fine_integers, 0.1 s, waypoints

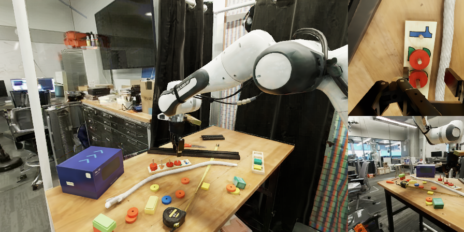R 689 -65 78, -1 0 -100, -91 42 1, 51. Camera 125 469 470, 71 -66 -25, -68 -73 -3
68911,-6469,7807,16898,-26452,-100,5055

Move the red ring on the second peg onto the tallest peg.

69016,-6633,7591,16861,-26504,-157,4992
